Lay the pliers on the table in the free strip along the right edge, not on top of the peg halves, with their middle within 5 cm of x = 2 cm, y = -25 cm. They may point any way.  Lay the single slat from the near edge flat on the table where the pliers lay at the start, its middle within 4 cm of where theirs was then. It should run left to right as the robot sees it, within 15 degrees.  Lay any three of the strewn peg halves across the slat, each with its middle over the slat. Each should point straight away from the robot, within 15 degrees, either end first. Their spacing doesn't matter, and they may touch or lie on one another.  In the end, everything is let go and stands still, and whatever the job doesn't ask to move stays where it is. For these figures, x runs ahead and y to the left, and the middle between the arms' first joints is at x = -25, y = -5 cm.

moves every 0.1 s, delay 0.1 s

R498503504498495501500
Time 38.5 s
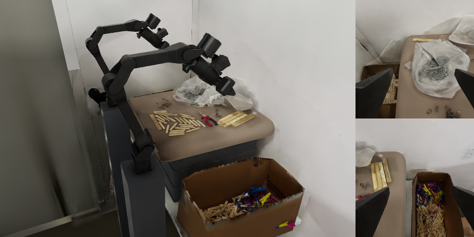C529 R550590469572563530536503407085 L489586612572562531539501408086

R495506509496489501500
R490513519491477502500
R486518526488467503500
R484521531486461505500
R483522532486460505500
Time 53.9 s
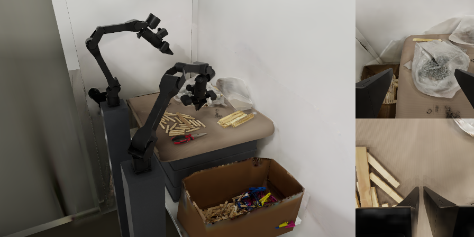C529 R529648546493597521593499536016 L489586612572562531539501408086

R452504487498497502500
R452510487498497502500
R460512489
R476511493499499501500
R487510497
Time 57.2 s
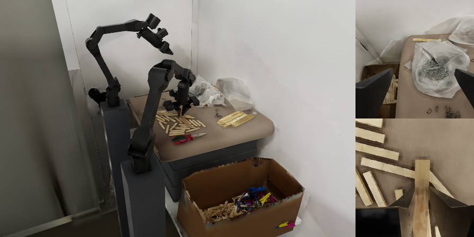C529 R507656543491598519592501538015 L489586612572562531539501408086

R500501499500500500486
R500500500500500500486
R503494500
R507487501
R526482504501501499490
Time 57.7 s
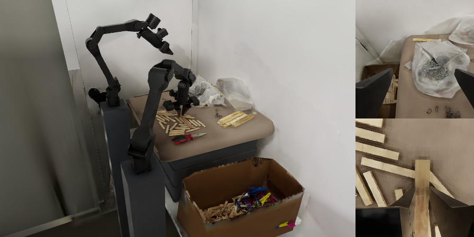C529 R508655543491598518592501538015 L489586612572562531539501408086

R542480507502501498490
R553487509503501498490
R555495510503501498490
R546505509
R536509507501500499490
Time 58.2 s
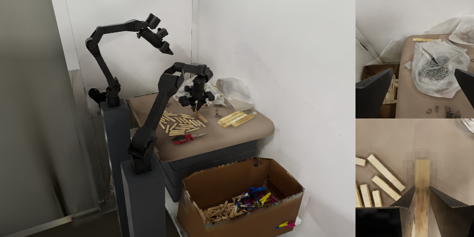C529 R530651546493597521593499537015 L489586612572562531539501408086

R520510505
R509509503
R503504501
hold
hold
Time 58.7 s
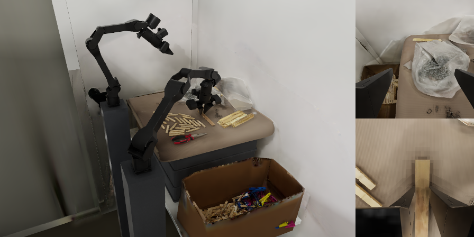C529 R537655548493597521593499537015 L489586612572562531539501408086

R500498501
R500498501
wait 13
R500502500
R500504501
R500504500500500500516
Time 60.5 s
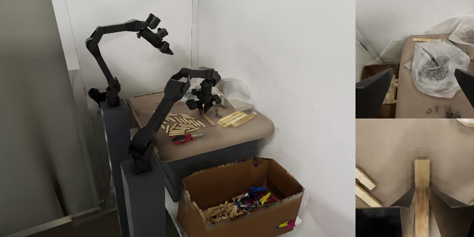C529 R537655548493597522593498537015 L489586612572562531539501408086

R500503500500500500516
R500503500500500500515
hold
hold
hold
